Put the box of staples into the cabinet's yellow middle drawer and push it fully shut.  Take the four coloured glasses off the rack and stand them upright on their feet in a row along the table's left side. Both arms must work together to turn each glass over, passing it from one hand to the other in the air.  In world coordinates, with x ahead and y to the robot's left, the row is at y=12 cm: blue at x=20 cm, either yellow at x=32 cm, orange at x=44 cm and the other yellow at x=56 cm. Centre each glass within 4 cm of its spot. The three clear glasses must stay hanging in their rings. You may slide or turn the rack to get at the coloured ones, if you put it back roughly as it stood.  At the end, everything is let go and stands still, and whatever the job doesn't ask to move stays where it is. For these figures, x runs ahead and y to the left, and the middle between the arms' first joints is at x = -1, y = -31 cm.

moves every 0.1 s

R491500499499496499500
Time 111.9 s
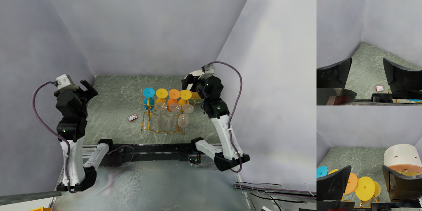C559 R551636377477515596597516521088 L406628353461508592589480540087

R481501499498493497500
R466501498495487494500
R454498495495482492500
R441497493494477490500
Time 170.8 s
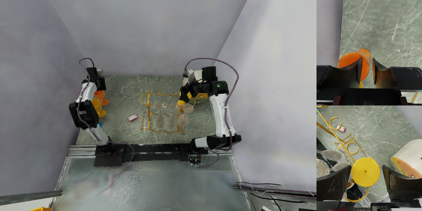C559 R545658368442567546562501578087 L396702411484577562598505519027

R501503498 L499500500
R501501497
R501500498
L500489499503500500500
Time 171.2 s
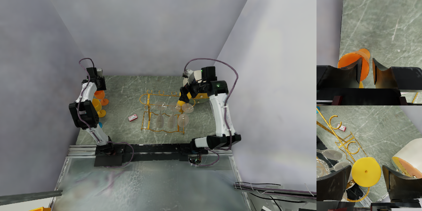C559 R545659367442568545562502578087 L396702411484577562598505519027

L500479497506500501500
L501465495509500502500
L501451493512500502500
L501449493513500502500
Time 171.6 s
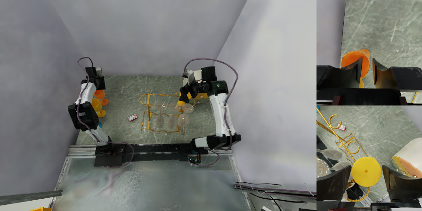C559 R546659367442568545562502578087 L396696410483574566598505519027

L501455494511500502500
L501470496507500501500
L500483498504500501500
L500488499503500500500
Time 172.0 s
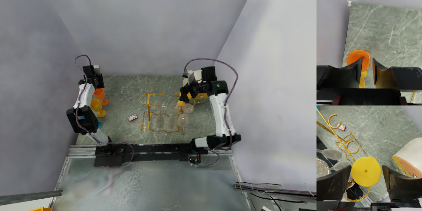C559 R546659367442568545563502578087 L396690409482570570598506519027

L500488499503500500500
L500488499503500500500
L500488499503500500500
L500488499
L500489499
L500491499
L500494500
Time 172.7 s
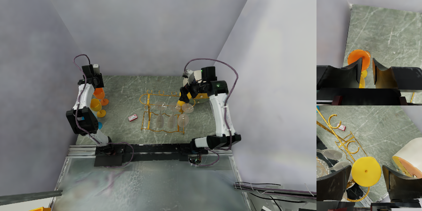C559 R546659367442568545563502578087 L396687409482568571598506519027

L500498500
hold
hold
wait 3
R500500500501500500473
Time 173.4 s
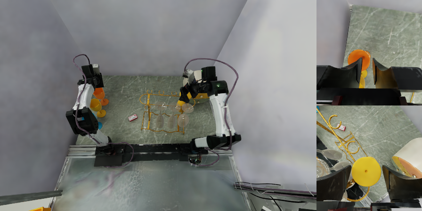C559 R546659367442568545563502578084 L396687409482568572598505519027

R500500500501500500473
R500500500501500500481
R500500500501500500487
R500500500501500500487
R500500500501500500487
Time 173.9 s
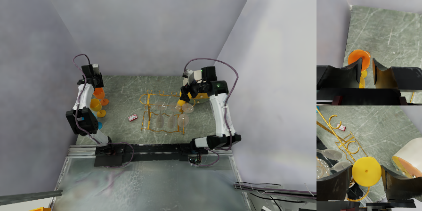C559 R546659367442568545563501578075 L396686409482567572598505519027

R502494502502501501490 L504498499500500496500
R503490504504502501490 L507495497501499492500
R504486508505502501490 L515490495503499485505
R505482511506503501490 L523487492504499478505
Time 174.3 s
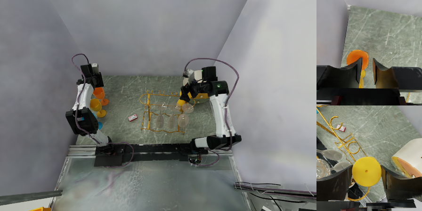C559 R546657367442566547563500578075 L398685409487567573598498520030

R505483516505503501490 L532482489506499471508
R504488521503503501490 L539476487507499466505
R504496525 L543474486508499462508
R504500527498503500490 L546477485507499460505
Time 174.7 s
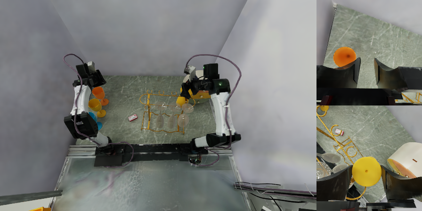C559 R546654371442564550564497577075 L406676406504561579593469519038

R502500527497506500490 L547483485505500459508
R499497526496508501490 L548486486504500458505
R498497527492513504490 L548485489505501458508
R496497530489517506490 L548482489506501458505
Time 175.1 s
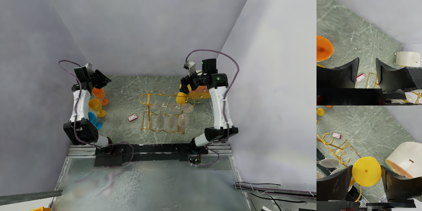C559 R546652379445565553570501572075 L418670402523551583576437518047

R493498530485519512490 L548478490508501458508
R492500528481521517490 L547474491509501458505
R489500524479520522490 L546472492509501458508
R486498523479520526490 L547471492509501458506
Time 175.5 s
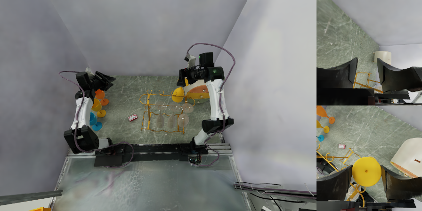C559 R542652387446565553580520556075 L428664398537532587547412513055

R481496521480518529490 L546471492509501459509
R478493522482518531490 L544470492509501459505
R473489524484517533490 L540470492510500460507
R469489525485516534490 L536470493509499461500
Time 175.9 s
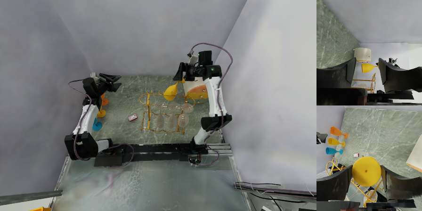C559 R537650392440559554580549536075 L442657395547510588512401505064

R465491527485515534490 L529473495508497466506
R464490527486515535490 L522475496508496470500
R458484526489513536490 L513480498506496477500
R455480526491512537490 L507487499505496482500
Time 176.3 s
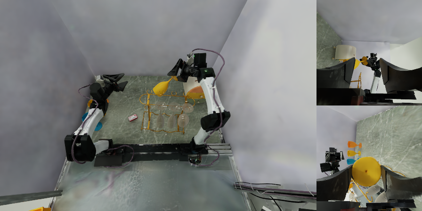C559 R527652400433550556566574513075 L450650393547492588486401499068

R455473523494510537490 L502494501503496488500
R455465521497507536490 L500500501501497492500
R461463518500504533490 L500506501500497495500
R466464515501502529490 L500509501499498497500
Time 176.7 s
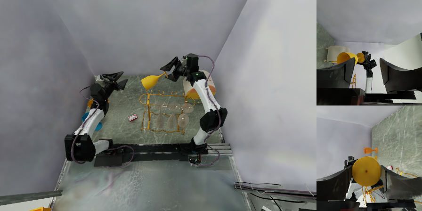C559 R514649406426533559541591501075 L450647393544486589480402495068

R475472512501501523490 L501511501
R481481510501500517490 L502511500
R489489508501500511490 L502510500
R494496507500499506490 L501506501
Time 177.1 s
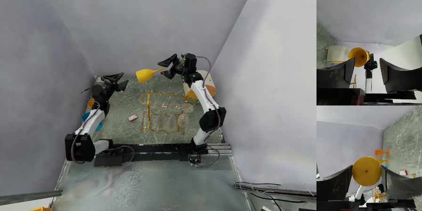C559 R508642407423520560526596502075 L450649393543487589478402496068

R497501506500499503490
R497504505
R497505505
R498506505 L500502501
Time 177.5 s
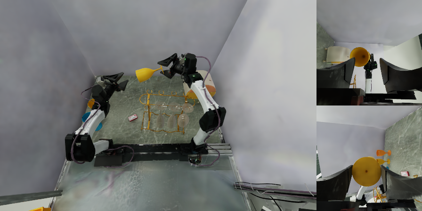C559 R508641408422518560525597502075 L450649393543486589478403495068

R498506505 L500502500
R499506503 L501503500
R500503501 L500503501
L500502500
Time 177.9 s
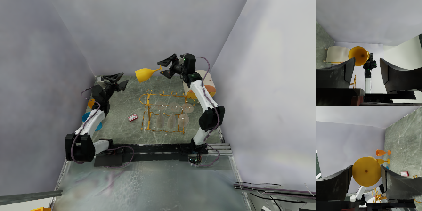C559 R507643409422518559524597502075 L450649393543486589478403495068

hold
hold
hold
hold
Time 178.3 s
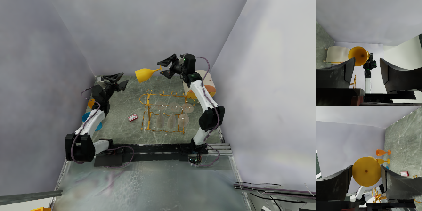C559 R507643409422518559524597502075 L450649393543486589478403495068

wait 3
L507501507498502498500
L513500513496505496500
L522498519495508494492
L528489522496510492492
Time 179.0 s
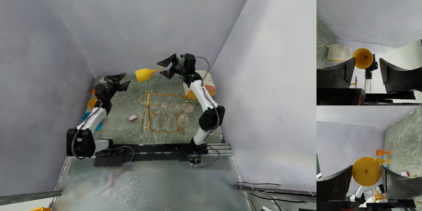C559 R507643409422518559524597502075 L454654398546492589475403504064

L532477517500511492490
L534471512503511493500
L534470507505510495487
L533469505507509497490
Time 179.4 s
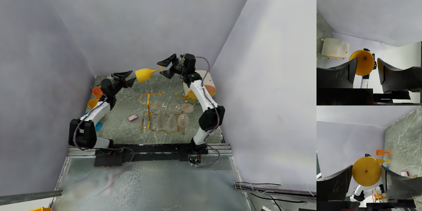C559 R507643409422518559524597502075 L464653403554492584471405510051

L527470503507508497485
L521472502507506498492
L512475500507504498460
L507477499506503498460
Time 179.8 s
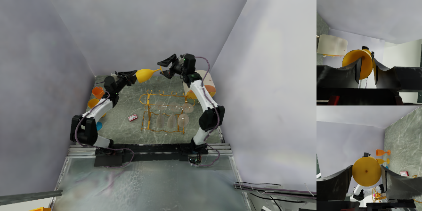C559 R508644409422519559525597502075 L469649404557490581470405509020

L505480498506502498469
R498494499 L506486498504502500492
R499494499 L505486498505502500492
R498495499 L505486498505502500492
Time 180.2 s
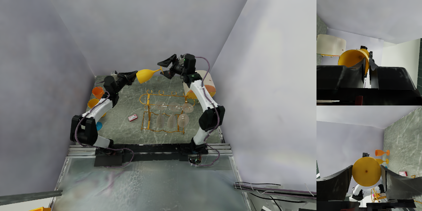C559 R508644409422519559526597502075 L469649404557489581469405509008

R499495499 L505487498505502500492
R498496499 L505488498505502500492
R498498498 L505489497504502500492
R498499498 L504491496504502500492
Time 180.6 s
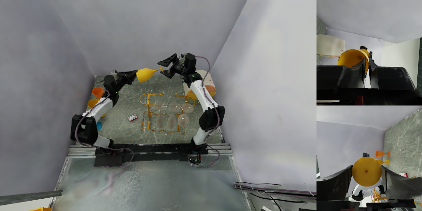C559 R508643409422518560525597504075 L469647405557488581469405508008

R498500498 L504492496504502500492
R497501498497499501490 L503494496503501500492
R497502498497499501490 L503495496503501501492
R498503498497499501490 L503495496503501501492
R498503498497499501490 L503496496503501501492
R498503498497499501490 L503496496503501501492
R498503498497499500490 L503496496
R498503498497499500490 L503496496
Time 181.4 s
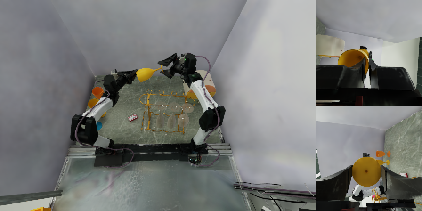C559 R508642409422517561525597504075 L469646405557487581469405507008

R498503498 L503496496
R497503499 L502497497
R497503499 L502498497
R497504499 L502498497
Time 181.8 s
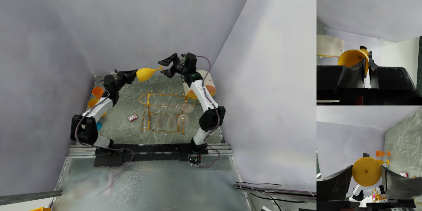C559 R509642409422518561525597504075 L469646405557487581469405507008

R497504499 L502498497
R497505499 L502499497
R497505499 L502499497
R497504499 L502499497
R497505499 L502499497
R497505499 L502499497
R497505499 L502499497
R497505499 L502499497
R497505499498499500514 L502499497
R497505499498499500514 L502499497
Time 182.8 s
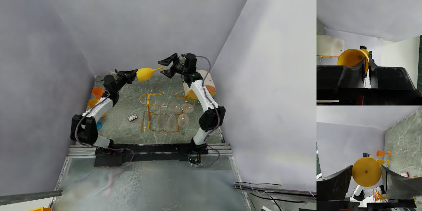C559 R508642408422519560523597500081 L471645403559485579470405504006

R497505499499499500512 L502499498
R504502505505501497500 L488504507495497498500
R510501510508503496500 L480506513493493497500
R509501510508503496500 L482506513493494497500
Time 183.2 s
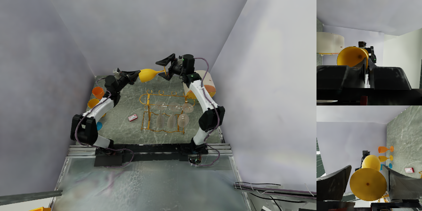C559 R505642406420520556521598496087 L473644402562483576472404501004

R508501509508502497500 L488506509493495497496
R518499511507503497500 L483509505494497497496
R528497512506503497500 L476511501495497498496
R535515508506504492495 L463517501496498503496
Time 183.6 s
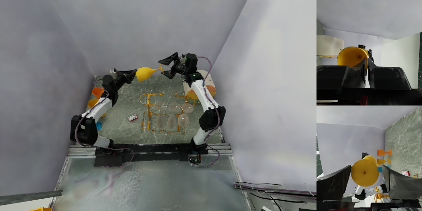C559 R511642410423518561524597501086 L467644404558484580470405502004

R537531502508504487495 L457527501495500509496
R541551490509504481492 L459535507493503519496
R546557481511504478495 L466543512491505527496
R554552475515505476492 L472545516491507534496
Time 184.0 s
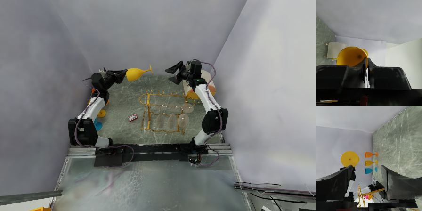C559 R525661408430530565539592501078 L451647407556495583483401505004

R560545473517506475495 L474543519491508537496
R562542472519506473492 L472551521489508538496
R563543472519506471495 L470558520487508539496
R564545475521506469492 L468561518486508539496
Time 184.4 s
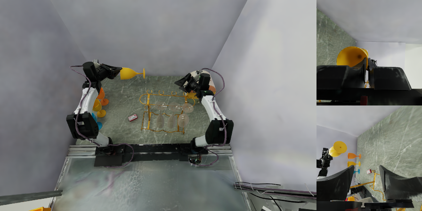C559 R545676399443536574560579508069 L440651415554517582518402509004

R565546477521506467495 L467562516486507538496
R564542482522507465492 L466560515486507538496
R563538486522507464495 L463559515486506538496
R563533490522508463493 L460558516487505539496
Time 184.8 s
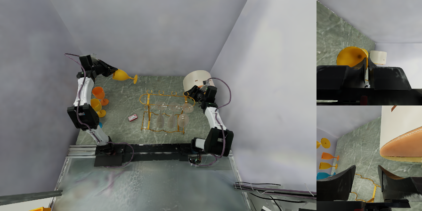C559 R565692391461538584582556513061 L429660422546541579551415514004

R565530491521509463500 L458558515487505539496
R565527491518511464494 L458557514486505539496
R564524490516511465500 L458555515486505539496
R555517490514510468495 L458554515486504539496
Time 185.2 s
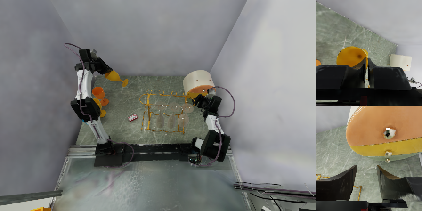C559 R584704387482535592596527508054 L417668430529559575577439518004

R548513489511509472500 L458553513486504539496
R535506492509507478500 L458553513486504539496
R526501495507505483500 L457550514486504539496
R515497498505503488500 L460549514487504537496
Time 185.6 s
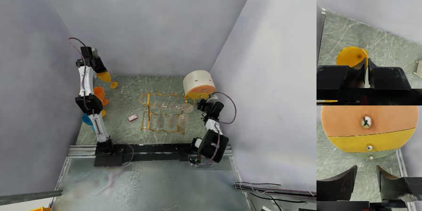C559 R595708384495531595600507503052 L403677436505570571593471522004

R508497500504501493500 L464547514488504536496
R503498500502501496500 L473552509488504529496
L479553507489504523496
L488548506491504515496
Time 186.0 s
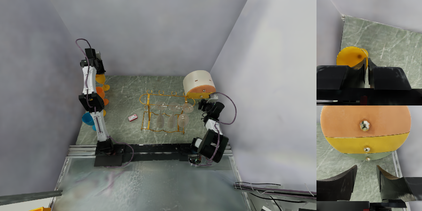C559 R596707384497528596600503502052 L395688439488576564597497522004

R500502498 L495542505494504510496
R500502498 L499526506497504507496
L502517505499503505496
L504505504501503504496
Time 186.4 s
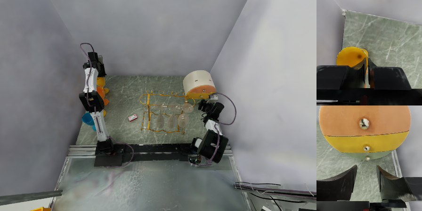C559 R596707384498529596600502502052 L393696439485578561598502521004

L505504504501503503496
L506504501499503503496
L506502500499503502496
L506501500499503502496
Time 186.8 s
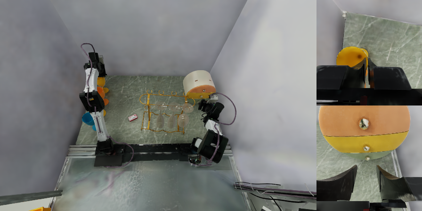C559 R596707384498528596600502501052 L394696440484577562598504520004

L504501500
L501501499
L499501499
L499501499
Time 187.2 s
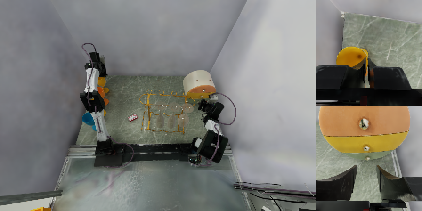C559 R596707384498528596600502501052 L395697440485577562598505518004

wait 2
R498499511500498500493 L499505499
R496499521500497500493 L499510499
R496498531500496500490 L499513499
R496493538501495500494 L499511501
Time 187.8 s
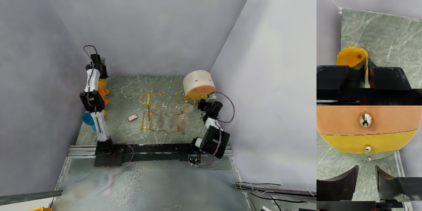C559 R595710387495532595600503504043 L395701439485579560598505518004

R500486537504497499494 L498505503503499500496
R501484533505498498500 L498506503
R500487527504499499500 L498506503
R499489525 L498506503
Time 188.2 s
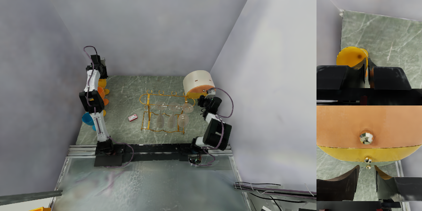C559 R595709394493530595600502506039 L395701440485577562598505518004

R500490519 L498506501500499500514
R500491514 L499506500500499499512
R500491510 L499506500499499499511
R500491509 L499503500
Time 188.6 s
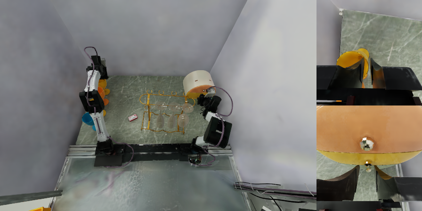C559 R595709397493530595600501507039 L395702440484577562598505518015

R499492509
R499493508
R499497505 L500500501500500500512
R499500502 L500500501500500500512
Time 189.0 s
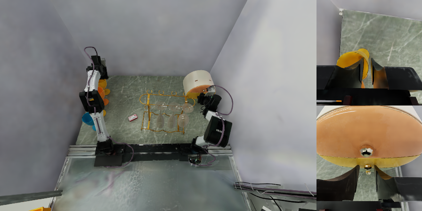C559 R595707399493528596600501507039 L395702440484577562598505518018

L500500501500500500509
hold
hold
hold
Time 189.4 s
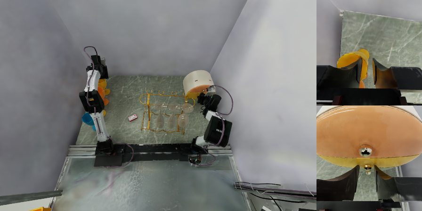C559 R595707399494528596600502506039 L395701440484577562598505518027

L500492498501500500500
L501482497503500500500
L501468495506500501500
L502455493509500501500
L502451492510500501500
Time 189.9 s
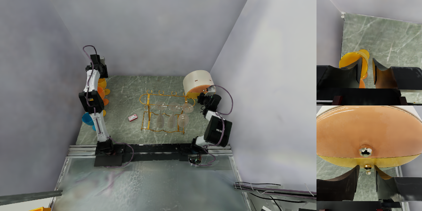C559 R595707399494528596600502506039 L395697440484574565598505519027

L501454492509500501500
R500499500500500500470 L502471493506500500500
R500499500500500500470 L501488496
R499499500500500500479 L501498497
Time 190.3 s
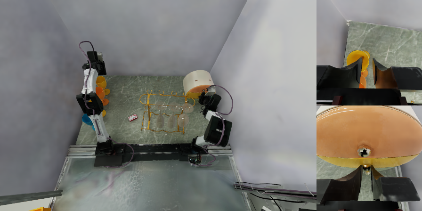C559 R595707399494529596600502505020 L395687439483570570598505519027

R498499500500499500489 L501499497
R498499500500499500489 L502499497
R499499500500499500489 L502499497
L501499498
L501500497
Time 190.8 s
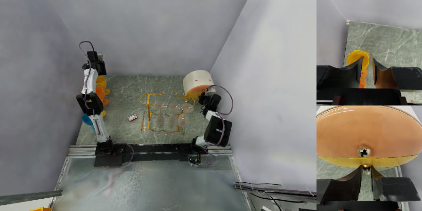C559 R595707399494529596600502505020 L395687438483570569598505519027

L501499498
L501499499
L501498501
hold
